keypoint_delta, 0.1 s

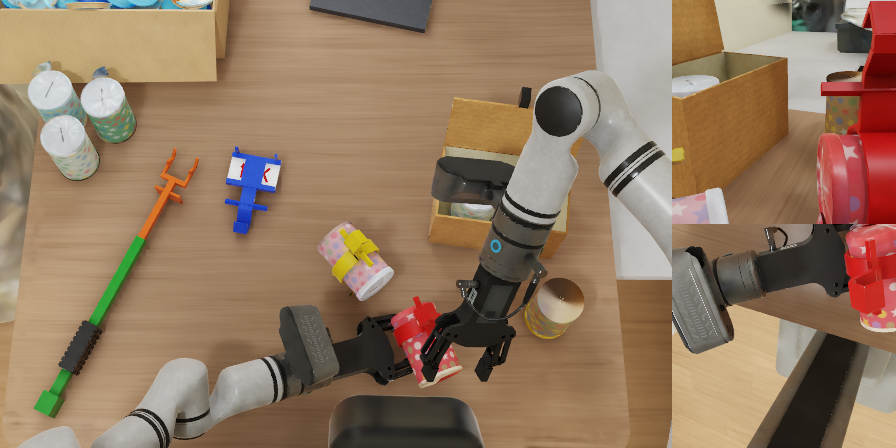R 135 1065 212, -28 74 -61, 91 41 8, 62. L 102 1289 292, 87 38 32, 34 0 -94, 41. Camera 1324, 0 94 34, 100 0 0

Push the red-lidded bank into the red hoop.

R500500499496499500504502501 L503507500486499538514499461
